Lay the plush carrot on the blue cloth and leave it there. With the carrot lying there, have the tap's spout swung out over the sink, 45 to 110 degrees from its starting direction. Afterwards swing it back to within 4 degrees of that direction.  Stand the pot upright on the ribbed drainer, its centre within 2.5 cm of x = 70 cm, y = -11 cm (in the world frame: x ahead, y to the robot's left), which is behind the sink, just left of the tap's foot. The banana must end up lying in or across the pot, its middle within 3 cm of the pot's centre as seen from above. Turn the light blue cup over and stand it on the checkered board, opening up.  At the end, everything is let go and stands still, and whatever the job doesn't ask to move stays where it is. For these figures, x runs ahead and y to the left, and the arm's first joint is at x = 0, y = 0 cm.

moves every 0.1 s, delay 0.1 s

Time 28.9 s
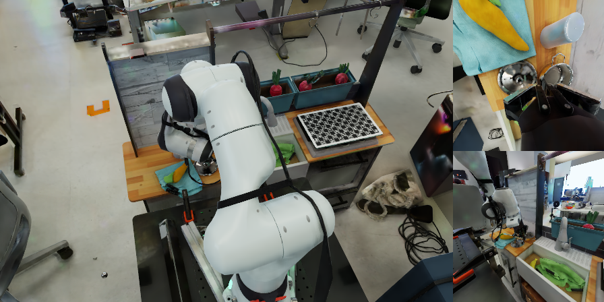C552 R481788475495596529484471594006e493636401

hold
hold
hold
hold
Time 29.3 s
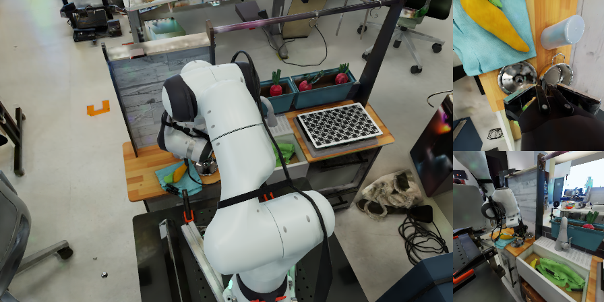C552 R480788475495596529483471594006e493636401

R503492496
R505483492
R515472482500496500494
R525461472499492500494
R538464471499487500494
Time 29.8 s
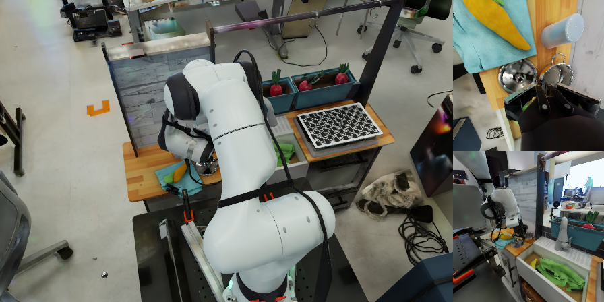C552 R482787474494595530481470593006e496635401

R547471474498484500494
R549480479498484500494
R549489487498487500494
R546494495499489500494
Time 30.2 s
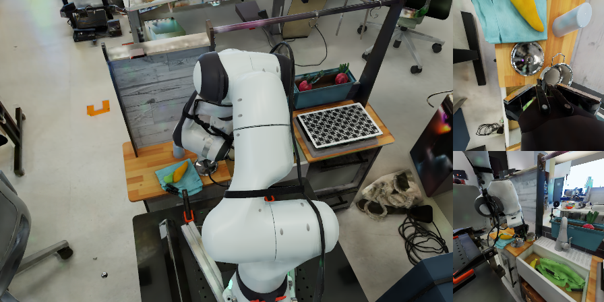C552 R494781470490595529468470590006e512628402

R543498501499491500494
R529498500498493500494
R526503505497494500494
R525506511497494501494
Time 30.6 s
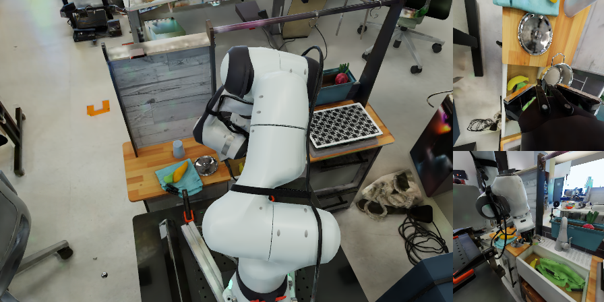C552 R509781472489595529461469587006e526628403

R523508516497494501494
R519511524497496501494
R512513527497497501494
R505513526498498500494
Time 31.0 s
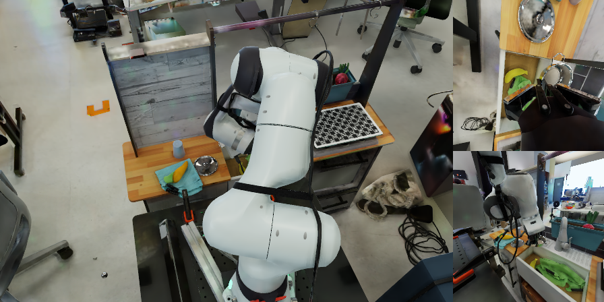C552 R515782477487595528458469585006e530629403

R499513523
R497513519497498499494
R497512516497498499494
R497510514497499499494
